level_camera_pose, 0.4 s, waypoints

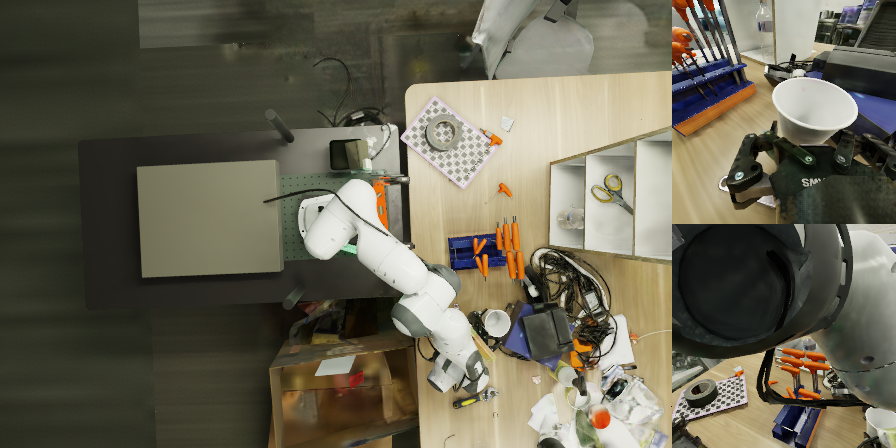R 497 1955 -353, 67 44 59, 66 0 -75, 80. Camera 1996, -4 100 -1, 100 4 0
R624989162567544559566500425080

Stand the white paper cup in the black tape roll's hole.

R625976162567547557565500424080
